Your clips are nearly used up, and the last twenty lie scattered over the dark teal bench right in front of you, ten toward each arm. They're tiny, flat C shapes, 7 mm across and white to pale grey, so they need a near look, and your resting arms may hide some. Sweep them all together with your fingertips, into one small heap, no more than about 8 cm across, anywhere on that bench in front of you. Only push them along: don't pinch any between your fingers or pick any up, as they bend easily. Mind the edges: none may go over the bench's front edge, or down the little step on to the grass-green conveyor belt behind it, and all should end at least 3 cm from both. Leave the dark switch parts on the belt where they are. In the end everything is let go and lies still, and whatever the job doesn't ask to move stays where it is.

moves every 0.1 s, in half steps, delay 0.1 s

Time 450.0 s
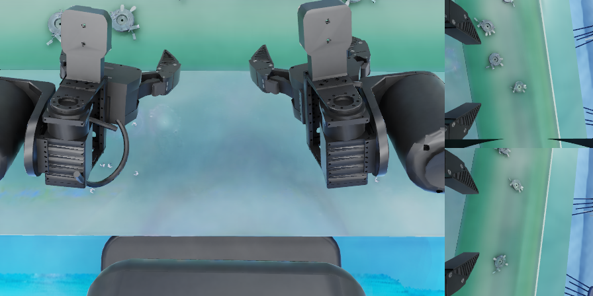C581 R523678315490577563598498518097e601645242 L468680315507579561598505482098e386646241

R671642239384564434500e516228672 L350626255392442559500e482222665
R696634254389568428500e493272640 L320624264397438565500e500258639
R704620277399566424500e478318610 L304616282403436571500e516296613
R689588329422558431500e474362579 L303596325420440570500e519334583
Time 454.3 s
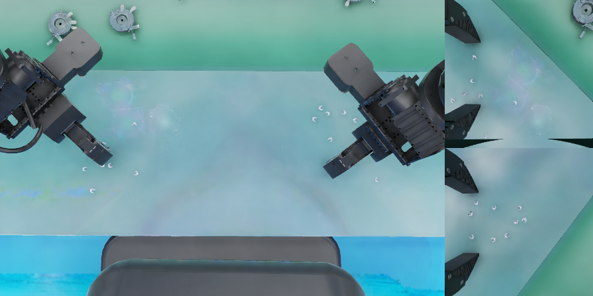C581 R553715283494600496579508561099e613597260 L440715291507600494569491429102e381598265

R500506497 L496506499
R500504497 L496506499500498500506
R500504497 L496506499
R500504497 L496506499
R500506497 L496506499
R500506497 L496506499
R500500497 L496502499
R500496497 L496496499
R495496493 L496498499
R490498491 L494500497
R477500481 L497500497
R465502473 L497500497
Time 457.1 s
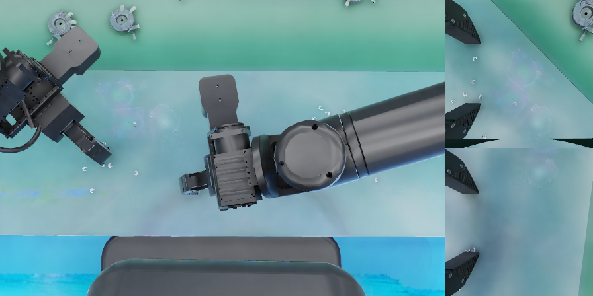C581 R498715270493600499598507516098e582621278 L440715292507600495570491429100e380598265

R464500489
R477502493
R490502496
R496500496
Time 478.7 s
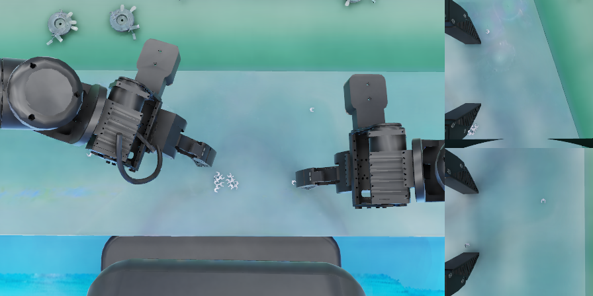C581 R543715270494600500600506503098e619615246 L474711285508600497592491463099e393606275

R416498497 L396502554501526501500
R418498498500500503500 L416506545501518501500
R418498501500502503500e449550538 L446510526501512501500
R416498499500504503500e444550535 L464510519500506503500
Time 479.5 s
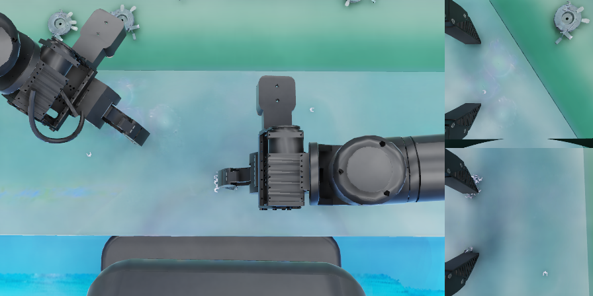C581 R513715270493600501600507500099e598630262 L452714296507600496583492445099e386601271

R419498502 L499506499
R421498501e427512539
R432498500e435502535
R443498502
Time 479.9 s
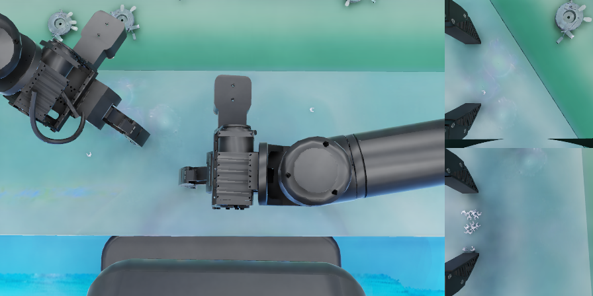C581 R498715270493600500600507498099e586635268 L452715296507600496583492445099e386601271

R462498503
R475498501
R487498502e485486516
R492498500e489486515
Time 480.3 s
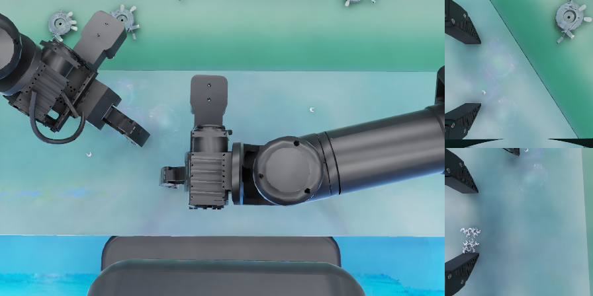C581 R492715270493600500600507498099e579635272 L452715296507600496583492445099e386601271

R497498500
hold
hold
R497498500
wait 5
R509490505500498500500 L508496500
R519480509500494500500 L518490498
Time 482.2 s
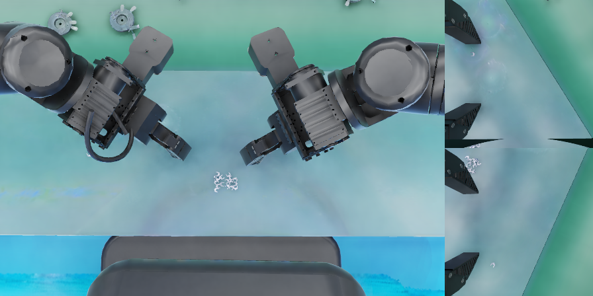C581 R525711286492600496589509546098e601611270 L470715289506600496583493445100e395604277

R613500560503466497500e529484478 L563498452499504499500
R587504550501476499500 L563498452
R557508530501482499500 L562498451499504499500
R538506524501490499500 L562498451
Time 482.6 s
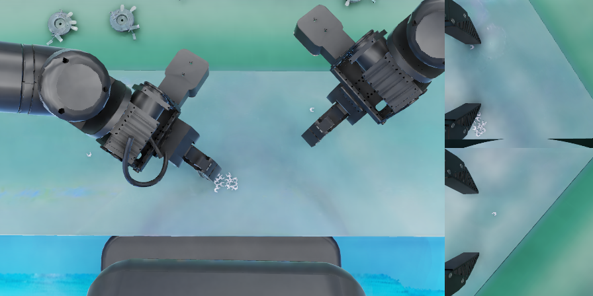C581 R546713297494600495575508566098e606607267 L482715281507600496582492444100e402607281

R516508509 L562498451
R509510505 L562498451500504500500
R501510501 L560498452
R501508501 L560498452
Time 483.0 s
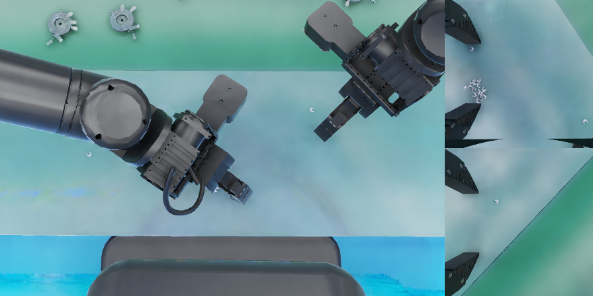C581 R549714299494600495573508568098e606607266 L494715272506600496581493442100e411612285

R501504501 L549498461
L542498466
L527498479
L518498484
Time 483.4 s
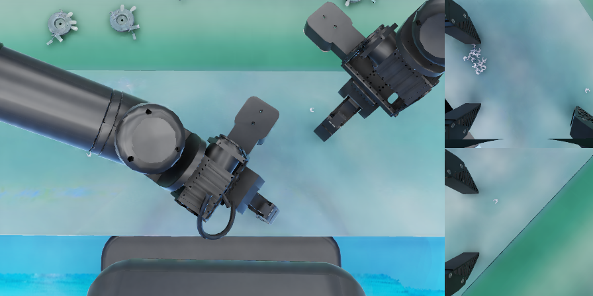C581 R549715299494600495573508568098e606607266 L503715265507600496581492442100e419615286

L507498495
L503498497
hold
hold
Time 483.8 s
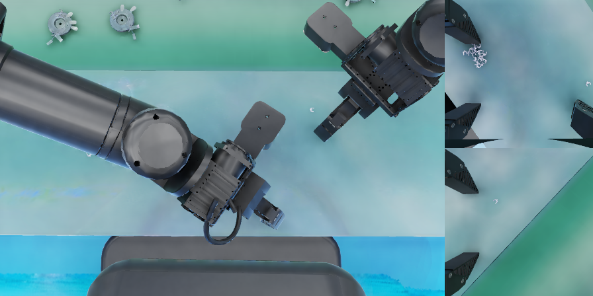C581 R549715299494600494573508568098e606607266 L504715264507600496581492442100e420616286

R492496500 L490488502499498499500
R483492501 L480480504500496500500
R457490499 L454478515500490500500
R441490503 L434480521500486500500
R429498495 L401490531500480500500
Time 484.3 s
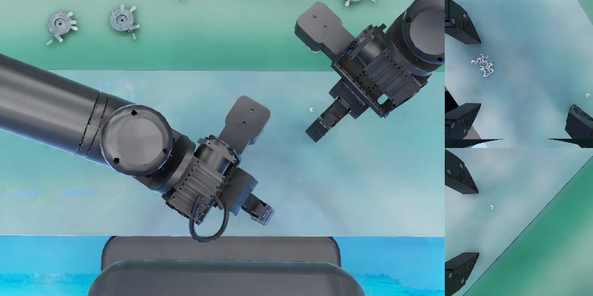C581 R544714298495600494573508568098e603608269 L498712266507600496584492446099e413614284

R429508489 L381496532500478500500
R441510479 L368500534500476500500
R456506474 L373498533500476500500
R462502465500498500500 L370498533500474500500
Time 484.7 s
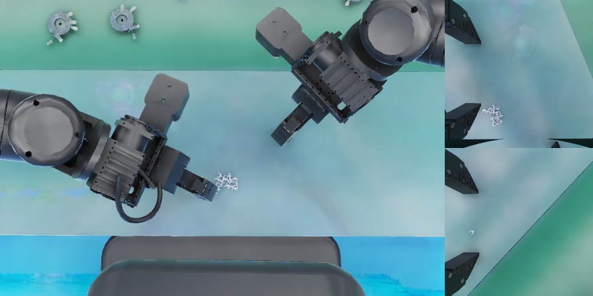C581 R532715297494600495573507568098e597610273 L474711272508600497591491460099e390609273

R457500455500494500500e487520502 L373498535500474500500
R452500445499494501500 L394504530501478501500
R445498444 L414508529501482501500
R444498443 L443510515500488500500
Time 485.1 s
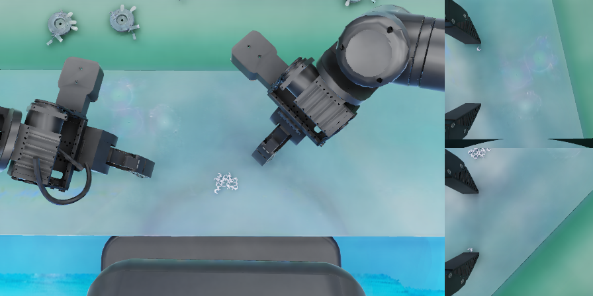C581 R523715289495600496572507569098e594614274 L451711279508600498596491475099e374605256

R444500443 L461512513500492500500
R445500442 L483512504
R445500442 L490512505
R445500444497504500500 L497510500
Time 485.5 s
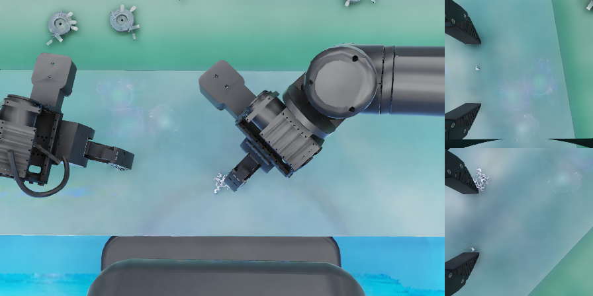C581 R512715279494600496572507569098e589618276 L445714281509600499597491480099e371605251

R444500446497508500500 L499508499
R441500449497512500500 L500504500
R441500452499514501500e463544496
R450500460499512501500e469538496
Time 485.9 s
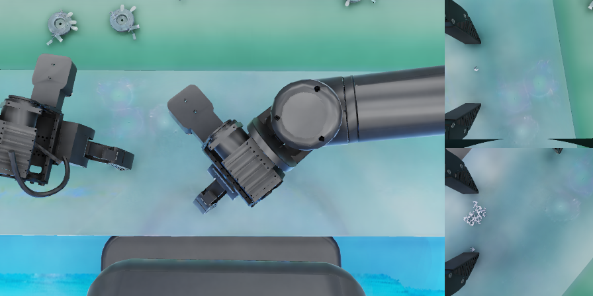C581 R501715270495600496577507563098e582624277 L445715281509600498598491480099e371605251

R456498465499510501500
R469498477499506501500
R479498481
R491498492
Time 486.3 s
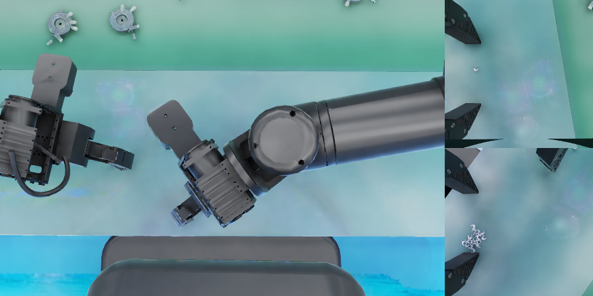C581 R494715264494600497581507558098e578629276 L445715281509600498598491480099e371605251

R497498494
R500500497
R499500499
R510490498499504499500 L505490494501498501500
R520480499499508499500 L512480490501494501500
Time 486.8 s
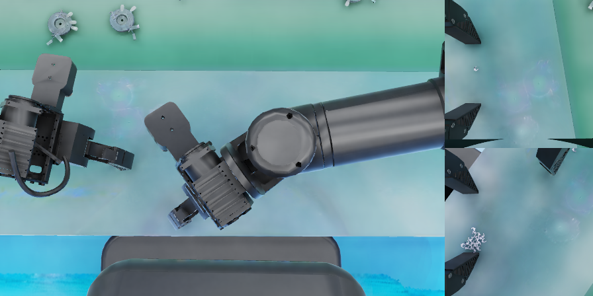C581 R494715264494600496581507558098e578629276 L445715281508600499598492480099e371605251

R547476505500518500500 L531452472499488499500
R567476510501526501500 L544430464499484499500
R601464511500538500500e611462455 L552420461501484499500
R621450510500544500500e629448433 L552420461501482499500
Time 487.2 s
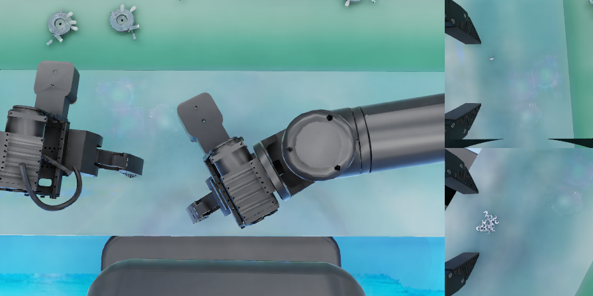C581 R504710264493600497589508545098e590626271 L450705275507600499599493490099e370605249

R632442515501548499500 L540440469501488499500
R631442514500548500500 L526460480501494499500
R608450512501540501500 L512480492
R588460513503534500500 L506492500
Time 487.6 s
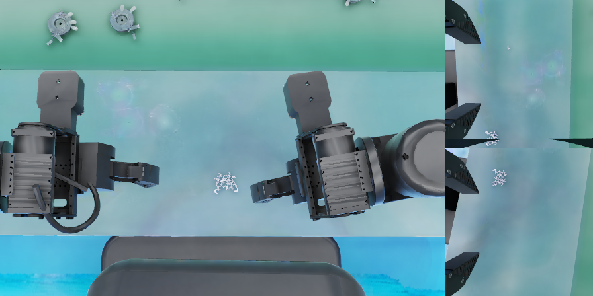C581 R529700266493600498599507514098e613616255 L457695270508600499600492498099e370604248

R556472507500522500500
R536482508500514500500
R514490505501506501500
R506496503
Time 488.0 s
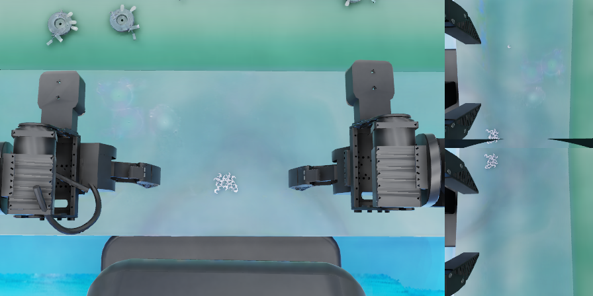C581 R540695268493600500600507499098e622609244 L457695270508600500600492498099e370604249

hold
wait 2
R511498500 L496508504500502500500
R524498500 L492518509500506500500
R555498502 L480544525500512500500
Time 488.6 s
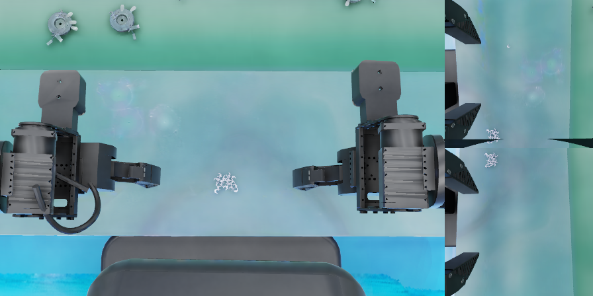C581 R541695267492600500600508499098e623608240 L457695270508600500600492496099e370604249

R579498502 L472564534500516500500
R570498504 L465574538499516501500
R544498505 L466574537499518501500
R519498503 L473554527499512501500
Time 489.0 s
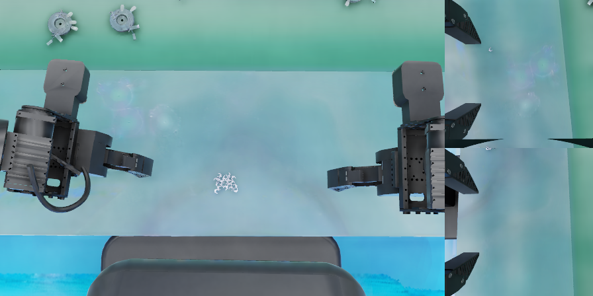C581 R553695267492600500600508499098e627603230 L453707277509600499598491484099e372605251

R507500504 L479534516499506501500
L490522505
L494518500
L498514496
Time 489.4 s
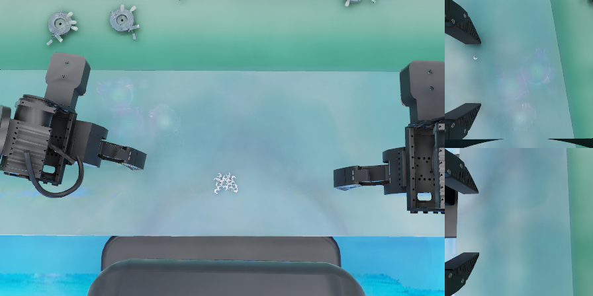C581 R555695267492600500600508499098e628602229 L450713281509600499597491479099e373605254

L499512499
L499508499
L499504499
hold
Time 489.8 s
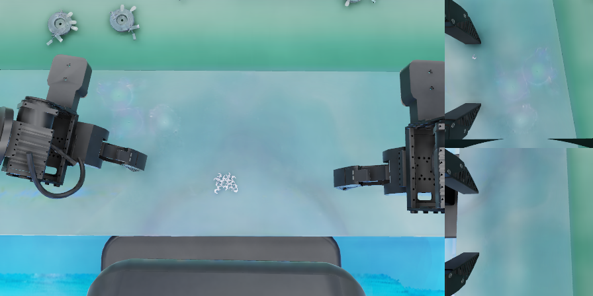C581 R555695267492600500600508499098e628602229 L450715280509600499597491479099e374606255

L499504499
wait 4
L504500498
L510500498
L524500495
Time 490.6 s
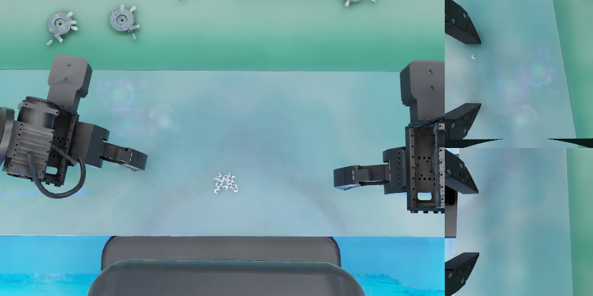C581 R555695268492600500600508499098e628602229 L450715281508600499598492479100e374606255

L536498490
L552498485
L559498483
L566498482
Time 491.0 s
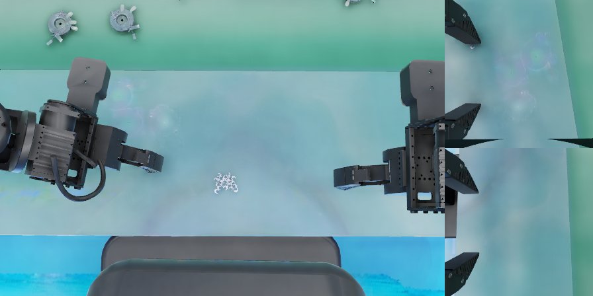C581 R555695268492600500600508499098e628602229 L458715279508600499598492480100e378608261

L569498481500504500500
L570498480
L570498480
L569498481
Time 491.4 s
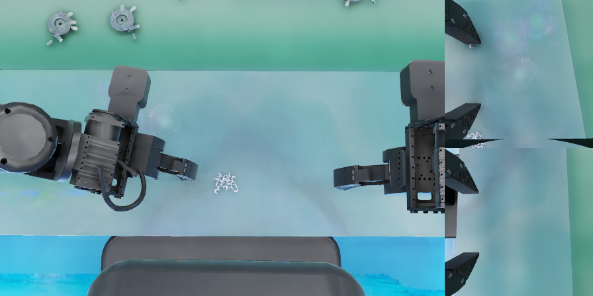C581 R555695268492600500600508499098e628602229 L471715276508600499597492479100e387611270

L569498481
L569498481
L569498484
L569498484
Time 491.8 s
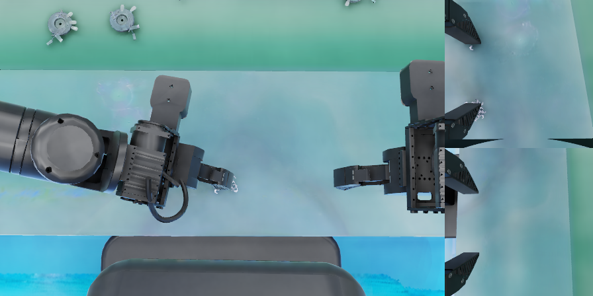C581 R555695268492600500600508499098e628602229 L485715273508600499597492478100e398616277

L569498484
L564498486
L563500487
L552500491
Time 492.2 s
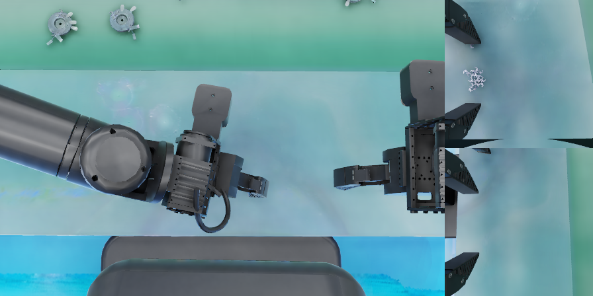C581 R555695268492600500600508499098e628602229 L498715269508600499597492478099e410621282

L542498492
L527498495
L517498496
L499490499
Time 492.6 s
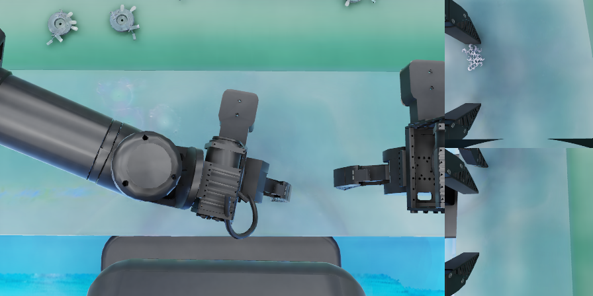C581 R555695268492600500600508499098e628602229 L506715268508600499597492478100e417623283

L487480502500498500500
L462478503500494500500
L444480505500492500500
L418472504500490500500e420460478
